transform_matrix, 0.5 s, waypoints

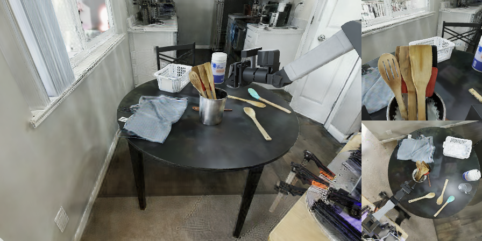R 594 -43 249, 97 -7 -22, -7 -100 1, 44. Camera 84 654 601, 65 -52 -56, -62 -79 1
matrix: 0.223 -0.067 0.973 0.594 -0.010 -0.998 -0.066 -0.043 0.975 0.005 -0.223 0.249; gripper: 0.044

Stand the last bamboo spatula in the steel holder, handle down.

matrix: 0.218 -0.067 0.974 0.578 -0.010 -0.998 -0.066 -0.042 0.976 0.005 -0.218 0.256
